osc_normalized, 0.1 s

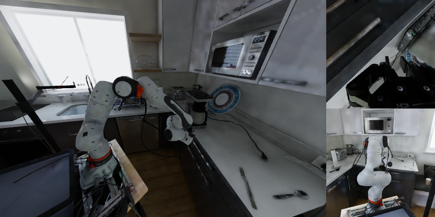R 649 -309 51, 88 -8 -46, 42 56 72, 30. Camera 14 -583 619, 61 65 -45, 73 -69 0

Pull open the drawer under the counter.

[-0.063, -0.029, -0.142, 0.195, -0.051, -0.120, 0.29]
